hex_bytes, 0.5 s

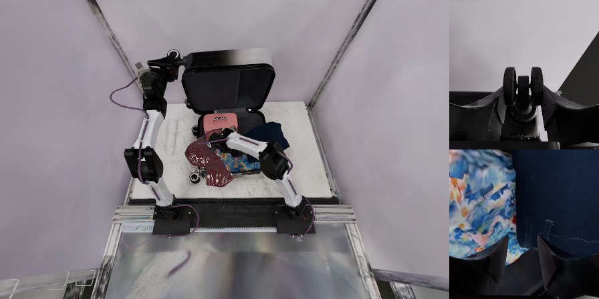R 83 868 482, 50 73 47, 81 -59 7, 45. L -236 469 730, 15 -26 95, 2 -96 -26, 47. Camera 963, -3 87 50, 100 3 0

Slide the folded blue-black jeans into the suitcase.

74A7EA9478047F680677880080080080080080090B
